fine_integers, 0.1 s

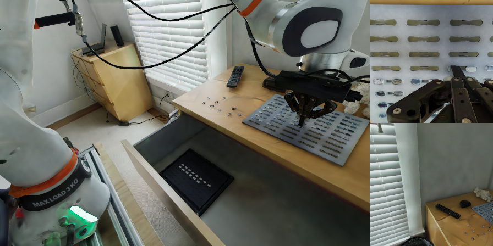R 617 -237 25, 0 0 -100, -7 100 0, 0. Camera 121 -403 407, 40 69 -60, 79 -60 -16
61750,-23693,2542,1028,-31396,-55,32

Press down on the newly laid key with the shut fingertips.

61476,-23704,1648,1044,-31387,-52,0
